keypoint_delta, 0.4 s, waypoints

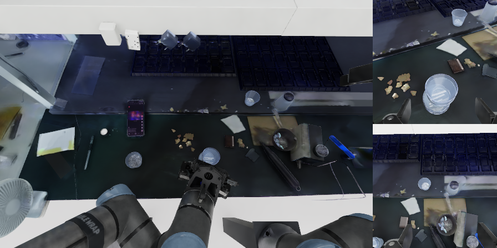R 375 292 238, -1 89 46, 100 1 2, 88. L 74 557 113, 26 71 66, 93 0 -37, 87. Camera 691, 1 91 42, 100 -1 0

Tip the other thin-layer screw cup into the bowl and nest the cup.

L607491621498501507486501500
